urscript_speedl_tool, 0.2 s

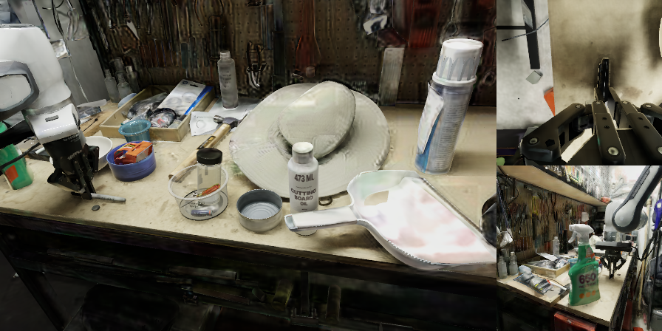R -384 434 580, 0 100 0, 26 0 97, 12. Camera 449, -5 56 83, 100 8 0

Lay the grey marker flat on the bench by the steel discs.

speedl(in_tool([-0.001, 0.002, 0.000, 0.00, 0.00, 0.00]), a=5)
rq_move(255)
